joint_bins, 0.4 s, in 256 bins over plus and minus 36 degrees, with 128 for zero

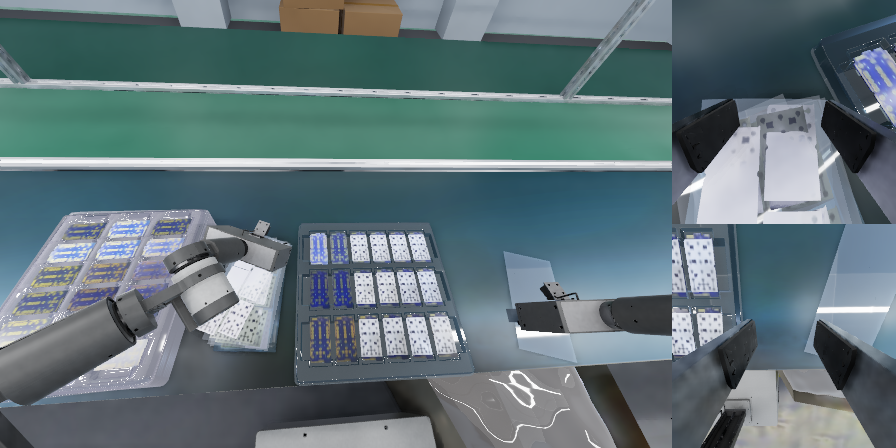R joints 143 -68 39 109 46 -113 -119, 397 -332 115, 25 -1 -97, -1 -100 0, 48. L joints -134 -79 160 -69 -23 52 -40, 623 197 33, 54 -23 -81, -39 -92 0, 71. Camera 284 90 620, 55 -9 -83, -6 -100 7

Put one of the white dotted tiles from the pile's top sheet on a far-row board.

128 128 128 128 128 128 128 144 128 127 129 128 131 127 127 193
